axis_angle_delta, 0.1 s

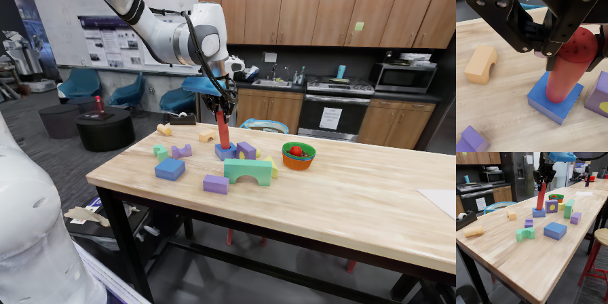R 576 -40 166, 22 0 -98, -9 -100 -2, 35. Camera -39 -380 418, 78 40 -48, 46 -89 1

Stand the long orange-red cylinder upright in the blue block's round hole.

position: 0.6 0.0 -0.4; rotation: -0.10 -0.98 0.16 0.5; gripper: 0.0
